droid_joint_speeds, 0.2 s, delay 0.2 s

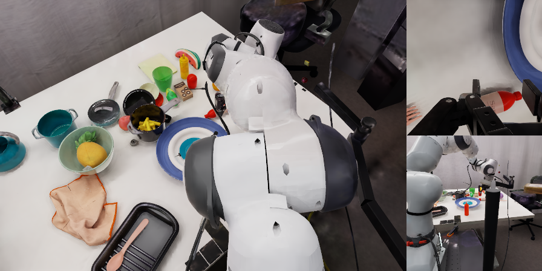R joints -31 43 -14 -84 28 121 -36, 563 -425 81, 13 22 -97, 35 90 25, 49. Camera 142 11 857, 43 -34 -83, -63 -78 -1

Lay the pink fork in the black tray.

[0.11, 0.13, -0.18, 0.06, -0.03, 0.40, 0.49, 0.44]
